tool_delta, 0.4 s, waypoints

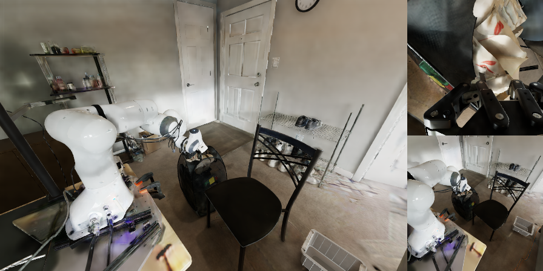R -55 784 1096, 9 93 35, 8 -35 93, 32. Camera 608, -2 46 89, 100 4 0

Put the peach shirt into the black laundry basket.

R505503508500499500468
